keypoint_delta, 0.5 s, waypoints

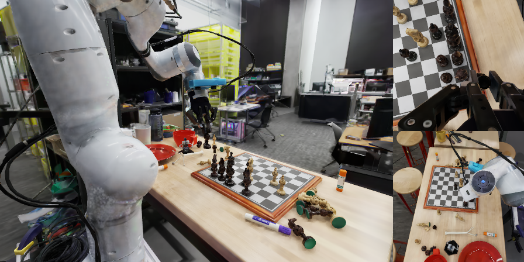R 38 189 718, 24 88 -40, -90 4 -44, 16. Camera 399, 0 26 97, 100 0 0

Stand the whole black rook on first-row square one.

R511519528477500484506497499
